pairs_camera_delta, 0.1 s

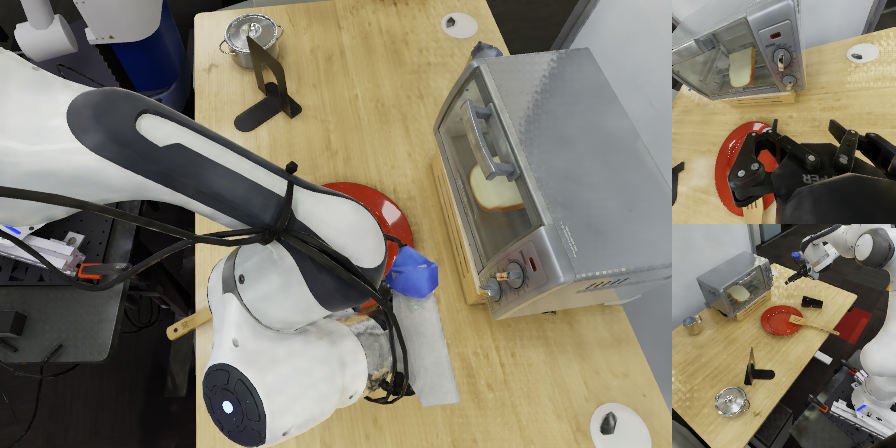R 127 137 605, 61 -1 79, 20 97 -14, 88. Camera 747, 0 -44 -90

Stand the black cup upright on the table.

position x=-52 y=+12 z=+0 rotation rx=-13.7 ry=-19.2 rz=-4.5 grip=+1
